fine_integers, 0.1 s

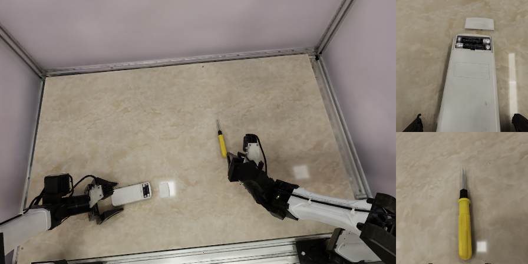R 306 -140 81, 80 25 -54, 6 -93 -35, 34. L 222 259 16, 20 -80 -57, -97 -25 2, 82. Camera 53 -12 896, 39 -2 -92, -9 -100 -2
30601,-14038,8059,-24856,1589,-12690,3399,22190,25856,1597,18760,-14404,9659,8188

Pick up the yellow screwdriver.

30525,-14060,7840,-24959,1535,-12614,3354,22309,25845,1698,17733,-15306,9213,7182
